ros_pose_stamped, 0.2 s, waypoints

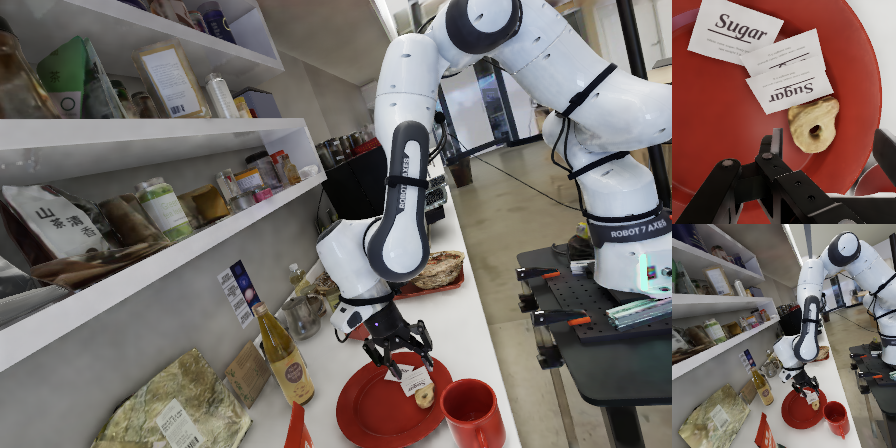R 461 231 69, -16 -2 -99, -99 -4 16, 66. Camera 250 782 531, 40 -89 -19, -87 -31 -37
pose: {position: {x: 0.4613, y: 0.2309, z: 0.0692}, orientation: {x: 0.718, y: -0.692, z: -0.051, w: 0.061}}
gripper: {position: 0.0663}

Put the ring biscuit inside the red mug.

pose: {position: {x: 0.4645, y: 0.2328, z: 0.0670}, orientation: {x: 0.719, y: -0.690, z: -0.055, w: 0.060}}
gripper: {position: 0.0660}
